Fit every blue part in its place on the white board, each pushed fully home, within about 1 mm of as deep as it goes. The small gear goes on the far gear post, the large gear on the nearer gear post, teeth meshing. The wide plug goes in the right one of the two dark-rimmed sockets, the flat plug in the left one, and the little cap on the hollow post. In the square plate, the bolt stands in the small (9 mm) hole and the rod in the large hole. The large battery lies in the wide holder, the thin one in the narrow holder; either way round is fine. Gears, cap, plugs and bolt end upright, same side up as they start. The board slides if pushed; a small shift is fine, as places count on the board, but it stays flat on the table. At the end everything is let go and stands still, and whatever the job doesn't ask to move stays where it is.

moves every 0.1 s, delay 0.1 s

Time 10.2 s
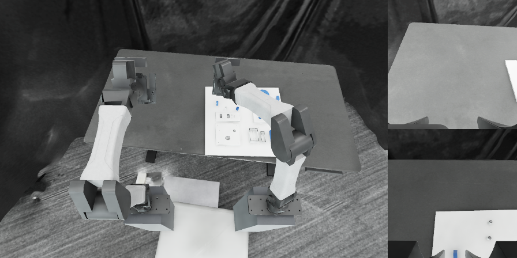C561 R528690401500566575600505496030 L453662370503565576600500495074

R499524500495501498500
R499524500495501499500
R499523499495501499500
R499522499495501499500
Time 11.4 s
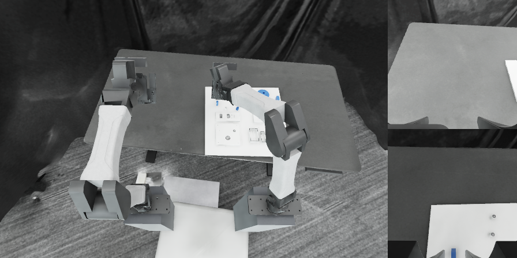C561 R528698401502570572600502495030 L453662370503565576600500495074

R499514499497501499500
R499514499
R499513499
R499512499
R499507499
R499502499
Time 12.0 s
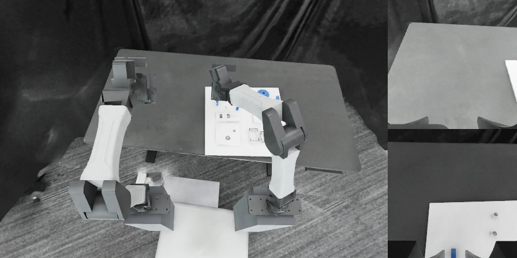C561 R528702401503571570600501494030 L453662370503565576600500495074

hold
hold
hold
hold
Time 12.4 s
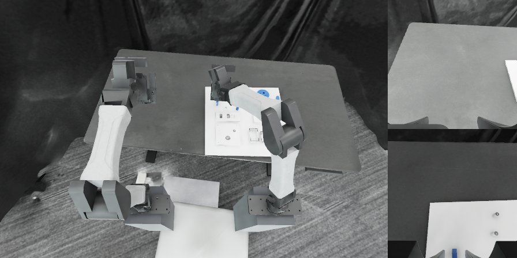C561 R527702401503571570600501494030 L453662370503565576600500495074

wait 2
R501503499
R500506499499499500500
R500512499498498500500
R500516498497498499500
R500517498497498499500
R499518498497498499500
R499517498498498500500
R499516498498497500500
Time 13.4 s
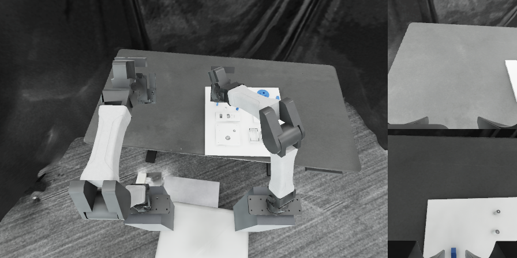C561 R528705400504573568600500494030 L453662370503565576600500495074

R498516498498497500500
R498518498498497500500
R499519497497497499500
R499518496497497499500
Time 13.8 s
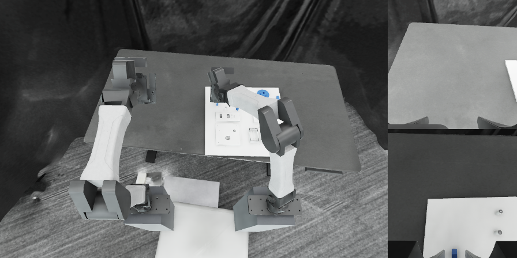C561 R527707401504573568600500494030 L453662370503565576600500495074

R500515496498497499500
R500512497498497500500
R499510497499497500500
R500511497498497500500
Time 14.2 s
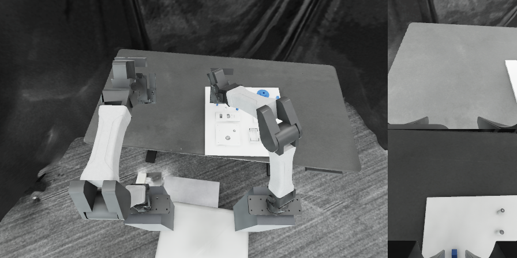C561 R527708401504574568600500495030 L453662370503565576600500495074

R500511497498497500500
R500511496498497500500
R501510496
R502508497
R501504499
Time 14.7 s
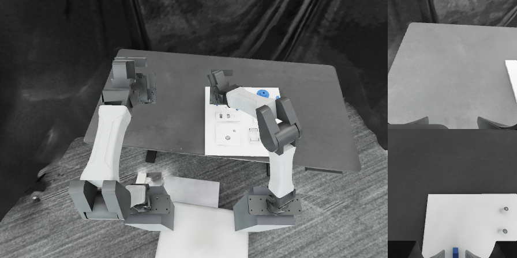C561 R527710399502575566600500497030 L453662370503565576600500495074

hold
hold
hold
hold
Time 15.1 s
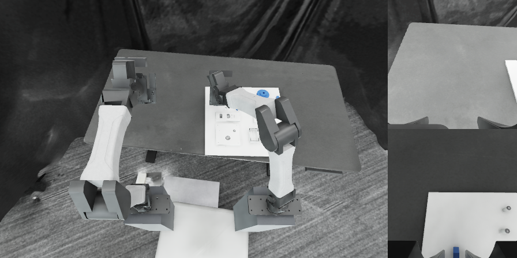C561 R526710399501575566600500498030 L453662370503565576600500495074

hold
R501500500500501500470
R501499500500501500470
R500499500500501500483
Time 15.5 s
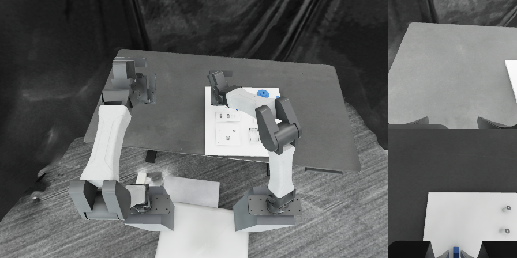C561 R526710399501575566600500498011 L453662370503565576600500495074

R500499500500501500494
R501499500500501499494
R501499500500501499494
hold
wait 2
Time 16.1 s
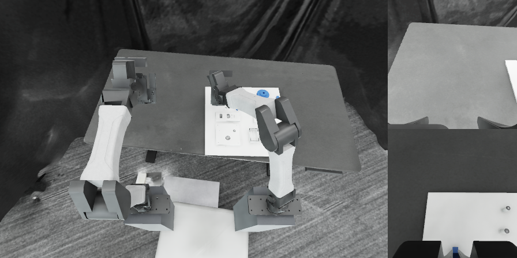C561 R527710400502575566600499498006 L453662370503565576600500495074

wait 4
R500496501501500501494
R500492501
R499481501504500502494
R498470501506499503494
R499458499508499504494
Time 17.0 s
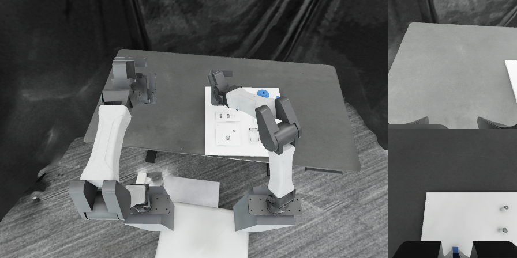C561 R527710399503575566600499497006 L453662370503565576600500495074

R500446498511500504494
R501448490509500502494
R503458480506500498494
R505477465499500493494
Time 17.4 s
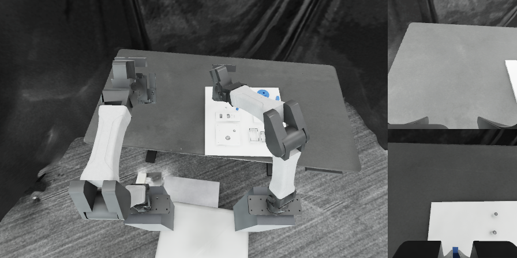C561 R527696399502569573600501496006 L453662370503565576600500495074

R508492454493501489494
R510500454491501488494
R512502458491502489494
R512504469493502491494
